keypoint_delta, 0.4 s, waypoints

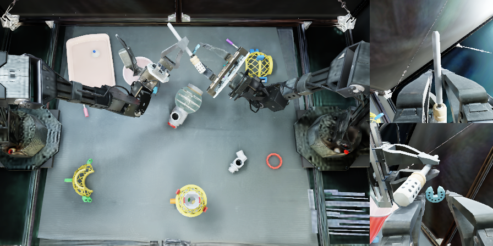R 44 710 398, -81 -34 47, 58 -46 67, 27. L 5 670 403, 59 -46 66, 0 -82 -57, 4. Camera 934, 1 96 27, 100 -1 0

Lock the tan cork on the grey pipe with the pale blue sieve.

R499495496514487516483511480 L500499500500503502500495497
